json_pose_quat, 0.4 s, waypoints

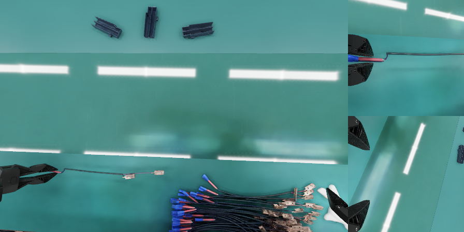R 273 -443 221, 53 23 -82, 38 -93 -1, 92. L 211 518 58, -3 -52 -86, -100 7 -1, 10. Camera 412 -5 725, 6 6 -100, 3 -100 -6
{"right": {"position": [0.273, -0.443, 0.221], "rotation": [0.064, -0.936, -0.182, -0.294], "gripper": 0.092}, "left": {"position": [0.211, 0.518, 0.058], "rotation": [0.193, 0.657, -0.704, 0.186], "gripper": 0.010}}

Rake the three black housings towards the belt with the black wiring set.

{"left": {"position": [0.305, 0.491, 0.061], "rotation": [0.150, 0.677, -0.677, 0.247], "gripper": 0.000}}
